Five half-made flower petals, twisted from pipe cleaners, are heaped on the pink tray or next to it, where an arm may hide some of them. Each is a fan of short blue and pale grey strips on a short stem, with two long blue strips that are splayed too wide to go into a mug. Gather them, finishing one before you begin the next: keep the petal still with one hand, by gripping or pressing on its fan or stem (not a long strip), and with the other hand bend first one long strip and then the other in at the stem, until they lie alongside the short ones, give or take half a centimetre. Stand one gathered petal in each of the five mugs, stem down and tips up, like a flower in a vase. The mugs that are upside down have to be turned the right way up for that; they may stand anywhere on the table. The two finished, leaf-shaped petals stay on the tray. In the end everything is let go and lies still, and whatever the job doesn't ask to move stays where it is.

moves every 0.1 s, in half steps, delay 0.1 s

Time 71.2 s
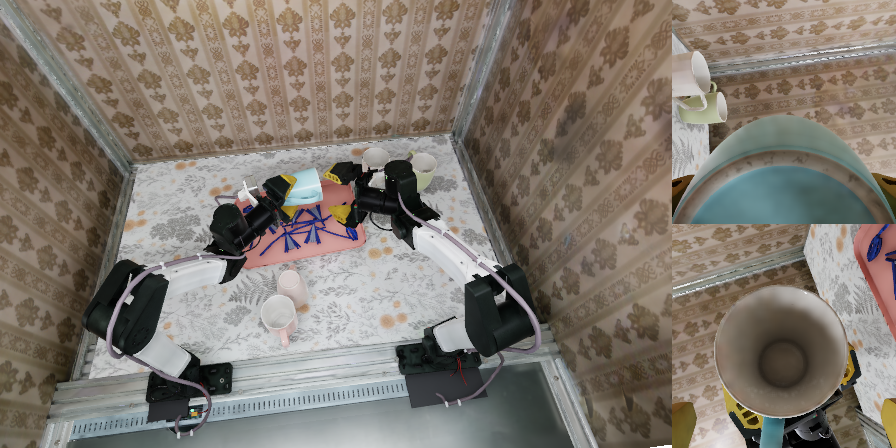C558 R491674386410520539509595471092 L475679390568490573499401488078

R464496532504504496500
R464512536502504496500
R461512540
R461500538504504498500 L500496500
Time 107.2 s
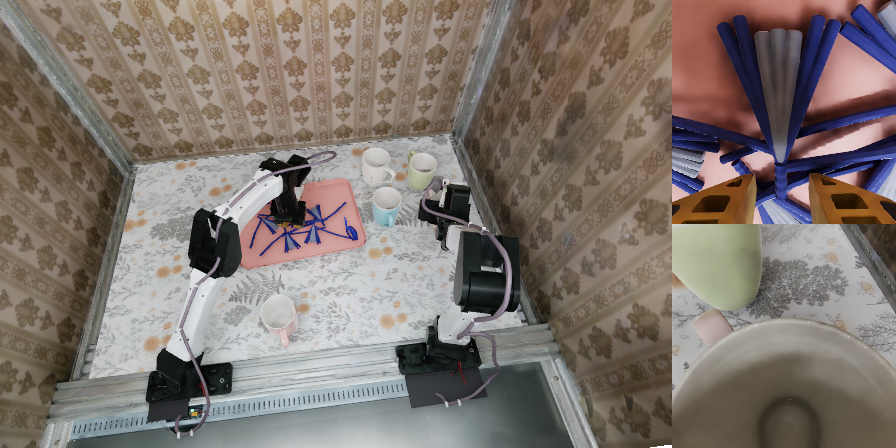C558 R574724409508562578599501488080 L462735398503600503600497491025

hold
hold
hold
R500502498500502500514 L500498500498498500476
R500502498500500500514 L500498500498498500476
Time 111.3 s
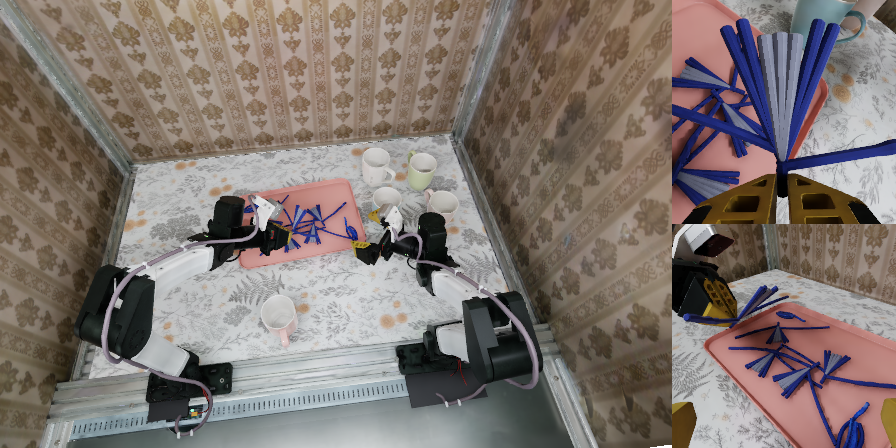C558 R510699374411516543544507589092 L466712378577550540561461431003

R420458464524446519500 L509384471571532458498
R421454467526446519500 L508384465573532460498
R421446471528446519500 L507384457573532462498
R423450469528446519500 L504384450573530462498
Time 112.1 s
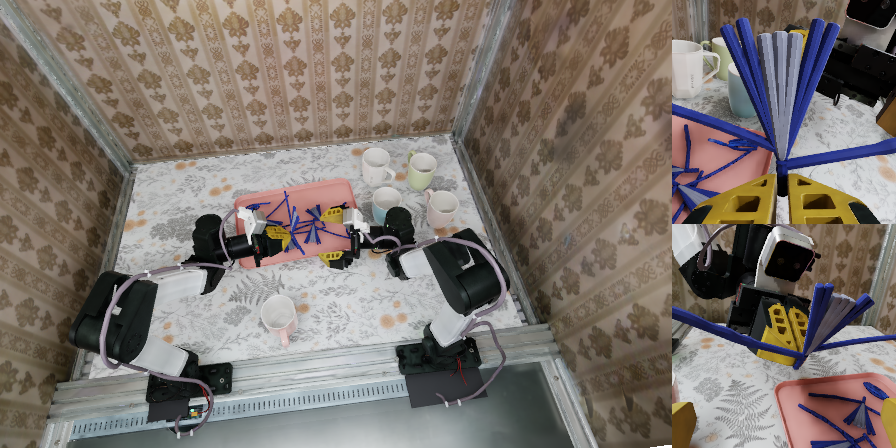C558 R486693365400497499499490599092 L468698370595509531532478408003

R462488494502484504500 L494438463543514481498
R466496496498488502500 L492450467536512484498
R472498499496490500500 L491456471532510486498
R476498501496492500500 L491458473530508487498
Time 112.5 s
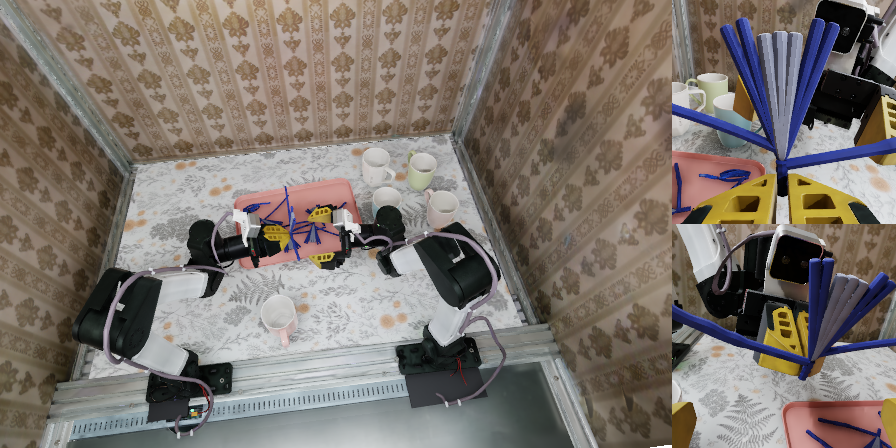C558 R480690362401494491492485598092 L469693367597499525525487404003

R481502504496494500500 L491464475527504491498
R481506506494496497500 L489466475525504491498
R479506506492496497500 L489468477525504491498
R477502507494498497500 L489468477525504491498
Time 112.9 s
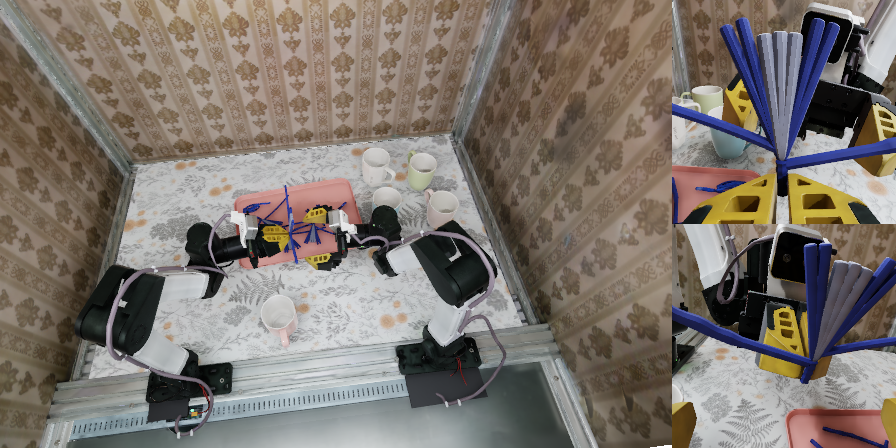C558 R478690361401493488489483598092 L469691365597495522522491403003

R481506510492500497500 L488472479523502493498
R486510513490502497500 L490474479521502494498
R490512515491502495500 L490476481519500494498
R490512515491502495500 L490478483517500494498
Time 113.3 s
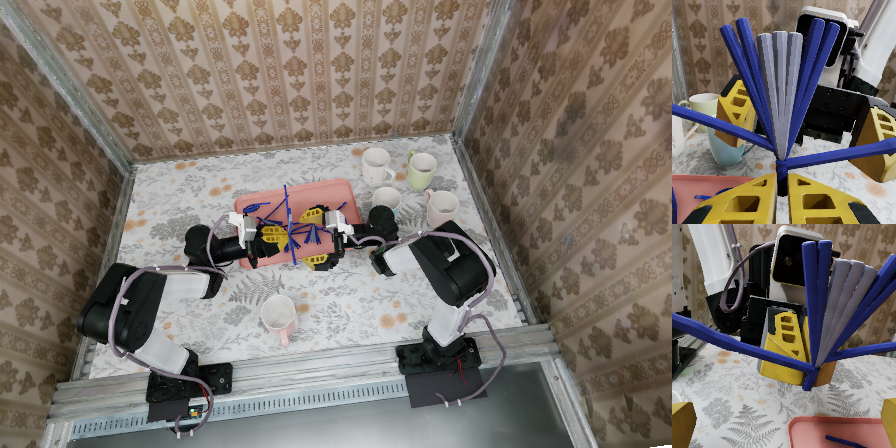C558 R476689360401493486488483598092 L469690365598492521520493402003

R490510515491502495500 L490478485517500496498
R490510515491500495500 L490480485517500496498
R492512513491500495500 L491480487515500496498
R497514508493500495500 L493478489515500496498
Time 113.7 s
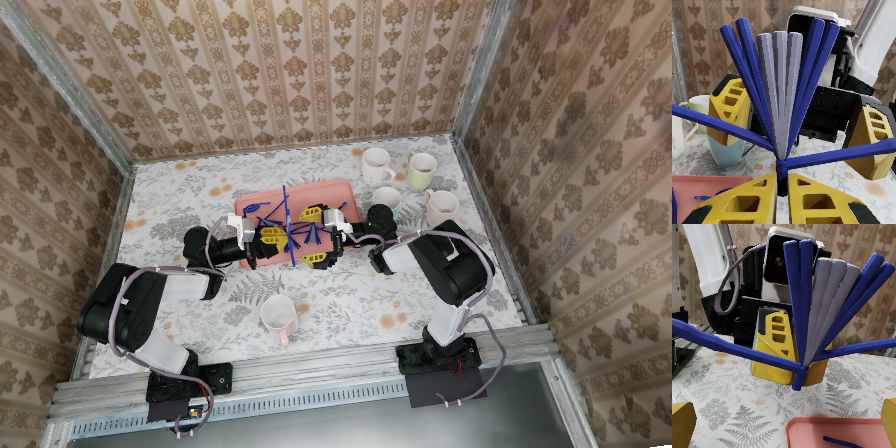C558 R475689362401493487488483598092 L469690364598491520520494402003

R500510504494500497500 L497478492512500497498
R500504502 L498482496510500497498
L498488496506500499498
L498494498
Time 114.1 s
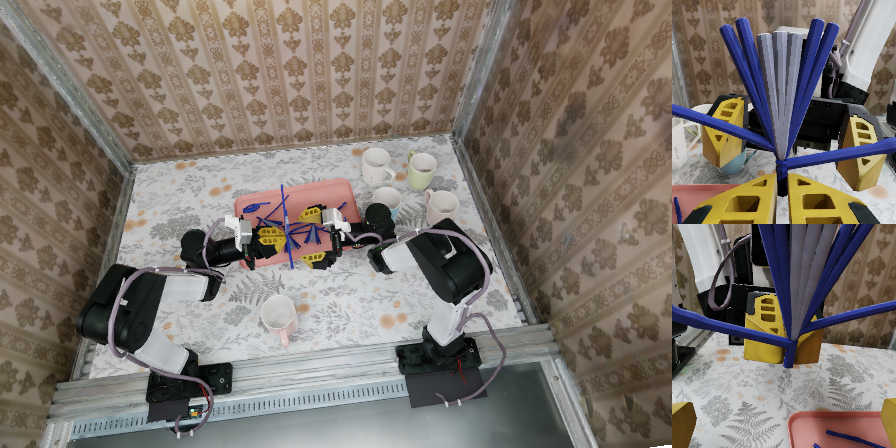C558 R475691362401494487488486598092 L468688363598489519519499402003

hold
hold
hold
hold
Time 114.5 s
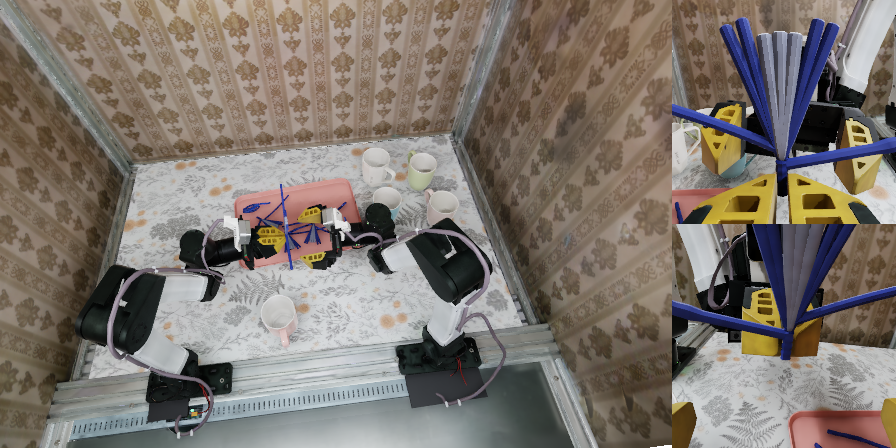C558 R475691362401494487488487598092 L468687362598489519519500402003

hold
R496496500504498500500
R490494499506496501500
R472490497510492501500
R459494491512490501500
R441494485512490501500
R435496484510492499500
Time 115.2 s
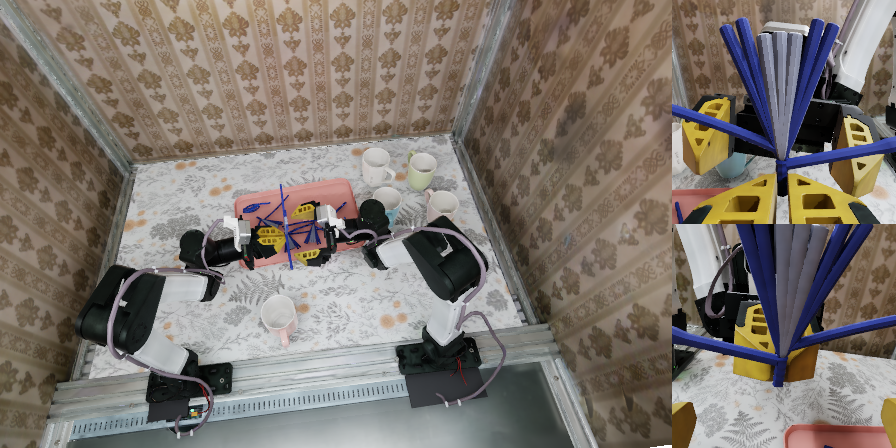C558 R470688362402493483485483597092 L468687362598489519519500402003

R441492487504496498500
R453490492
R474488497496502496500
R486484498493502495500
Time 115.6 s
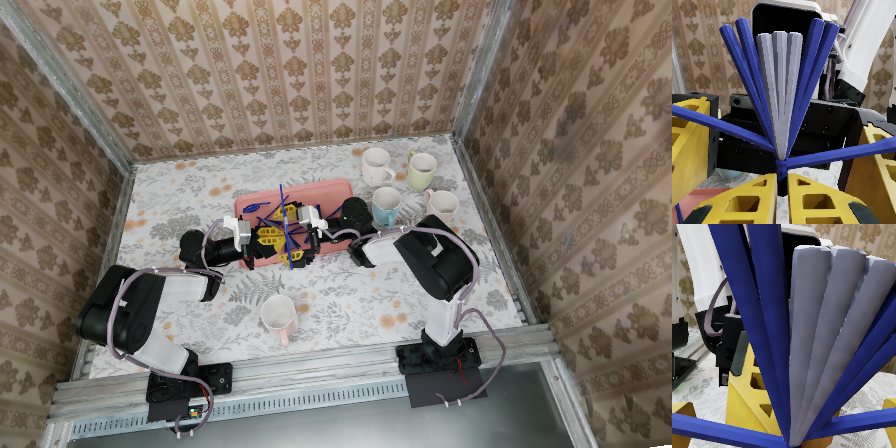C558 R461685360403493479481481596092 L468687362598489519519500402003

R498478498498502496500
R503466494504502500500
R507456491520504504500
R509448491533504508500
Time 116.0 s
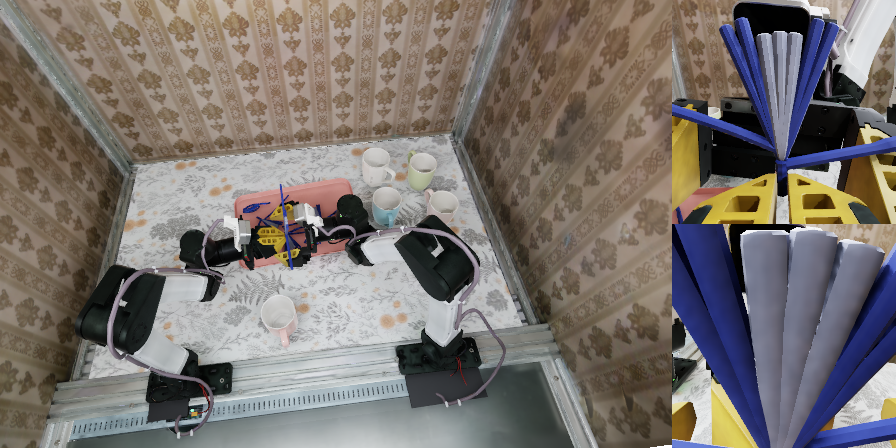C558 R460686361402495481481486597092 L468687362598489519519500402003

R511446491547506510500
R511450493555508508500
R513452493560510507500
R513454495560512505500
